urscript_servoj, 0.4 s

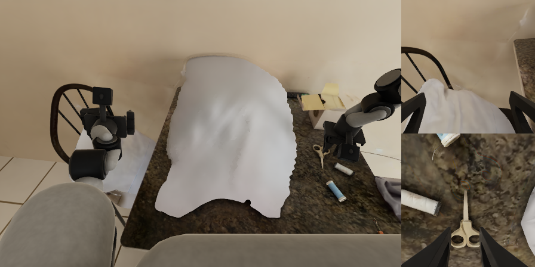R joints -64 49 -75 -58 -52 -57 -31, 475 -356 62, -1 0 -100, 35 94 0, 29. L joints 24 19 21 -143 10 40 -6, 537 327 172, 96 13 -23, 9 -98 -17, 89. Torso joints 680. Base. Camera 65 62 560, 70 0 -71, 0 -100 0
servoj([-1.1257, 0.8505, -1.3009, -1.0086, -0.9150, -1.0027, -0.5490]) # right
rq_move(172) # right
servoj([0.4185, 0.3392, 0.3606, -2.4917, 0.1708, 0.7014, -0.1028]) # left
rq_move(2) # left
set_torso([0.680])
set_base([0.000, 0.000, 0.0000])

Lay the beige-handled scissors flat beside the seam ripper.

servoj([-1.1028, 0.8424, -1.2862, -0.9935, -0.9634, -0.9988, -0.5110]) # right
rq_move(170) # right
set_base([0.000, 0.000, 0.0003])
